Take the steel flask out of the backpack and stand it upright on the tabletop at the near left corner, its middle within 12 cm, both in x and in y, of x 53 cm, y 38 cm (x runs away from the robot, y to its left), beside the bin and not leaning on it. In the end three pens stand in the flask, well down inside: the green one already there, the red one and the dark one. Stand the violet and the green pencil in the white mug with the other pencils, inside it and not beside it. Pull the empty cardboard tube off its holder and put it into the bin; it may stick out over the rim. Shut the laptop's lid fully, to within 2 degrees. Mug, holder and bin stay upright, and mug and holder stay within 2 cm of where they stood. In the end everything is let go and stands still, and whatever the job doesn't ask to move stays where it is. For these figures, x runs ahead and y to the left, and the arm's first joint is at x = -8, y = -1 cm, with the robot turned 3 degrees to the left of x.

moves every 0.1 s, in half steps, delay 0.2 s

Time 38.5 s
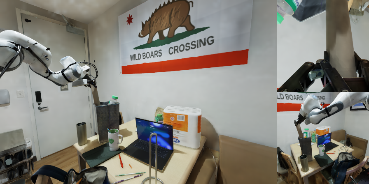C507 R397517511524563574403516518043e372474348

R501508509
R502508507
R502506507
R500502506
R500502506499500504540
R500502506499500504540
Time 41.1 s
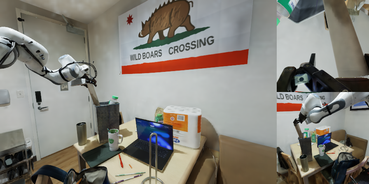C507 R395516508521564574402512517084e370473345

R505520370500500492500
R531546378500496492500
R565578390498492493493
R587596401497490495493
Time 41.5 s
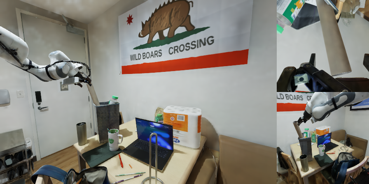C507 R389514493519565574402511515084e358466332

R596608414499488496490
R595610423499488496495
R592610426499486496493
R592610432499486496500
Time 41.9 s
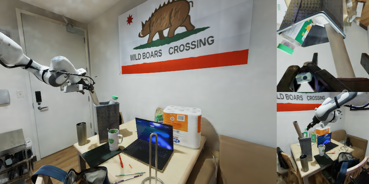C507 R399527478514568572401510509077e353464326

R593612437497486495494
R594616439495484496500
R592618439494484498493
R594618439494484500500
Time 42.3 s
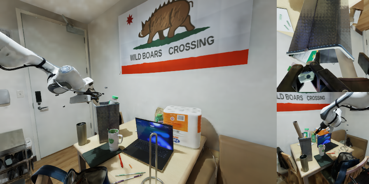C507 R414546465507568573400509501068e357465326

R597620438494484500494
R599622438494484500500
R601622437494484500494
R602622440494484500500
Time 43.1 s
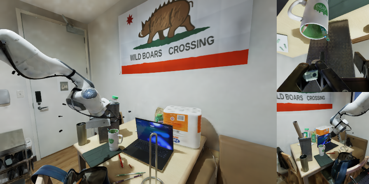C507 R438581444493573568401505484053e373469335

R610630442493484502494
R611634440491484501500
R610636436489482501492
R610638436489482501500
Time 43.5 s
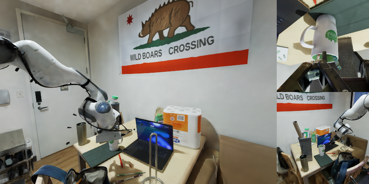C507 R450595436487573567403503478048e384475340

R602634441489482501494
R594632445489482501500
R571620459492486500500
R553610472492490500500
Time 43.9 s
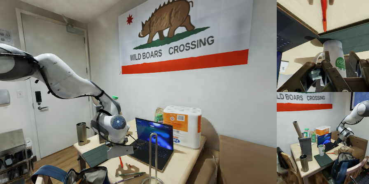C507 R464614425481575564405501470039e399486345

R534586483492494498500
R524566489492494498500
R519542491494496498500
R518528491494498498500
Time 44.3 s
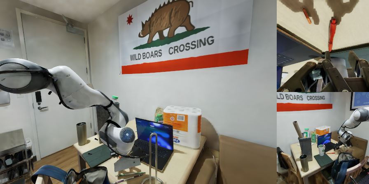C507 R470627422478575562406500467038e407495347

R516520490494498498500
R514518488494498498500
R512518487494498498500
R510520486494498498500
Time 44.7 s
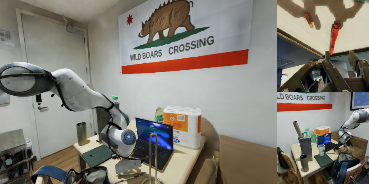C507 R471629422478575562406500466038e408498348

R510518486494498498500
R510516488
R509510492
R506504495
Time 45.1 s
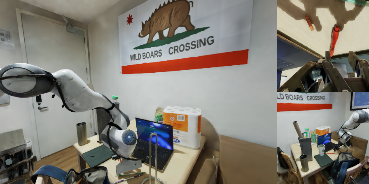C507 R472631422477576561406500465038e409498348

hold
hold
hold
hold
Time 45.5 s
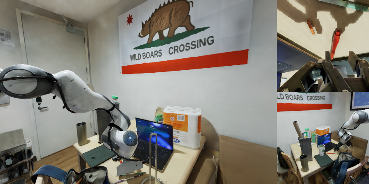C507 R472632421477577560407500465038e410499348

hold
hold
hold
hold
R496512505
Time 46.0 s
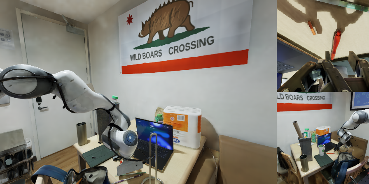C507 R473632421478577560406500465038e410499348

R498528508
R498542508
R499552510
R503550511
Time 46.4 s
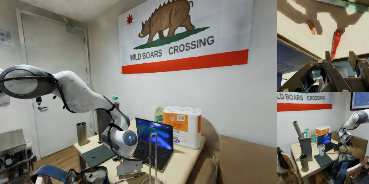C507 R472633421478577559406500465038e410500349

R507546513
R509536513
R509530511
R509524511507502498500
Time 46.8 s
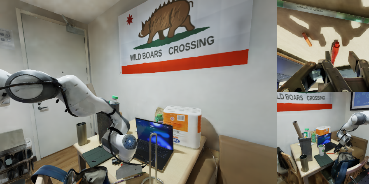C507 R471639421477578558406498465038e411503350

R509520511507502498500
R509514513507500498500
R509510513507500498500
R507508513507500498500
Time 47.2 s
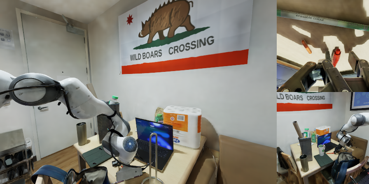C507 R471643421477579557406498466038e412505351

R505508510507500498500
R505508510507500498500
R505506510507500498500
R506506508507500498500
R504506508507502498500
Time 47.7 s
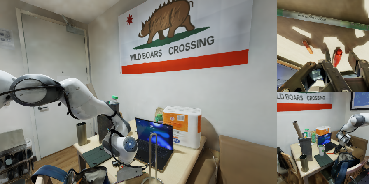C507 R472643421477579557406498465038e413506351

R503506505
R502506501
R502506501
R500506500
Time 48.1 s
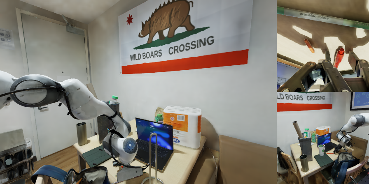C507 R472643422478577559406499466038e413506351

R494508498500500500463
R489508495500500500463
R489508495500498500466
R485508493499498502475
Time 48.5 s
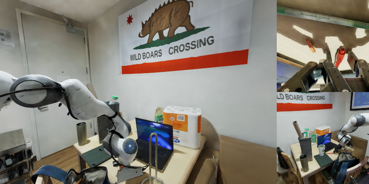C507 R473643422478577560406500466035e413507351

R485510493497498501485
R485510493497498501488
R485510493497498501488
R485510493497498501488
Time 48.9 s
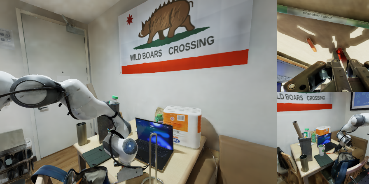C507 R473643423479577561406501466013e413507351

R485510493
R485510493
R483498493
R483486493
R478450491
R471416491
R450376485493484487490
R427344479491470476490
R403328470487460469490
R384324462485456462490
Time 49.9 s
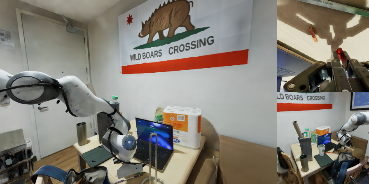C507 R472636424479577560407504463013e410502349

R376328453483456459490
R372336446483456459490
R373344444483454459490
R374350446485454460490
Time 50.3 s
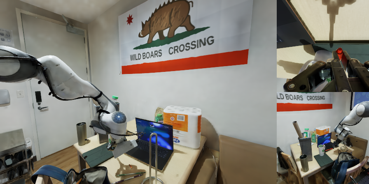C507 R463616425482583553417517447013e398486346

R378360456485456460490
R380370467485458460490
R382382482485460462490
R382392495487462462490
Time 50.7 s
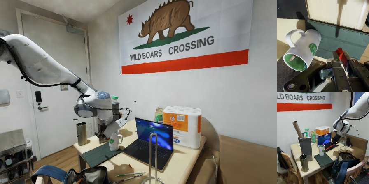C507 R447593423490590544441530425013e377471335

R385404513487462460490
R390416523487462460490
R393428536487462460490
R397438548487464460490
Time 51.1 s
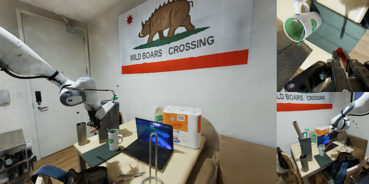C507 R434580427498593538464535414013e365466326

R403448562488464459490
R407456576490464459490
R412462590490464459490
R416466602490464459490
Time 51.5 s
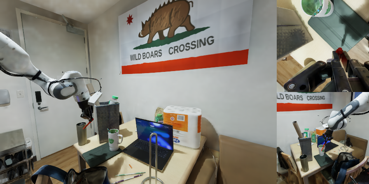C507 R416569440511594533496534406013e357464323

R421472614490464459490
R425476621489464461490
R428478624487466460490
R432478624485468460490
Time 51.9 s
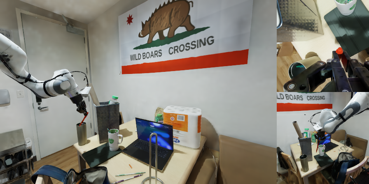C507 R401564456524591534525528408013e357465328

R434476626485468460490
R433474628488468459490
R438478627488468459490
R441484624490470457490
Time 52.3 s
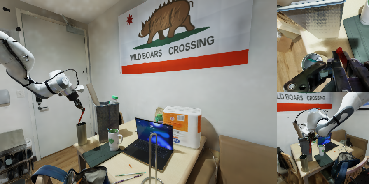C507 R387561475533587536551516415013e360469339

R465528587493482469490
R488568553496494480490
R508590521497504489490
R520594504499508491490
